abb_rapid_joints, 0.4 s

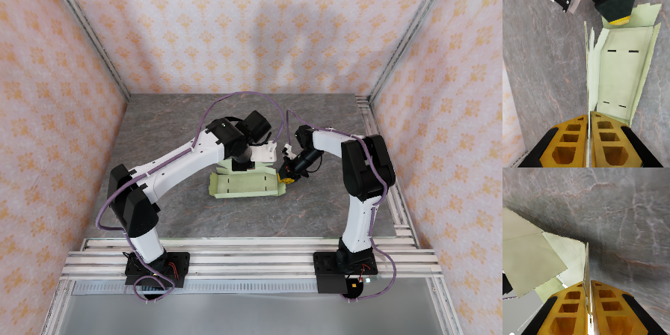R joints 16 117 74 -55 -39 7, 292 -115 33, -27 58 -77, 0 -80 -60, 1. L joints -45 103 96 -62 -11 42, 298 16 184, 37 -13 -92, -93 -5 -36, 1. Camera -111 2 851, 49 0 -87, 0 -100 0
T_ROB_R: MoveAbsJ [15.7,116.7,74.1,-55.1,-38.6,7.0], vmax, fine, tool0;
T_ROB_R: g_MoveTo 0.7;
T_ROB_L: MoveAbsJ [-45.2,103.2,95.7,-61.9,-10.6,42.2], vmax, fine, tool0;
T_ROB_L: g_MoveTo 1.0;

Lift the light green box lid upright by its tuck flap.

T_ROB_R: MoveAbsJ [15.8,116.8,74.2,-55.1,-38.5,6.9], vmax, fine, tool0;
T_ROB_R: g_MoveTo 0.0;
T_ROB_L: MoveAbsJ [-45.1,103.1,95.6,-61.8,-10.4,42.8], vmax, fine, tool0;
T_ROB_L: g_MoveTo 28.3;
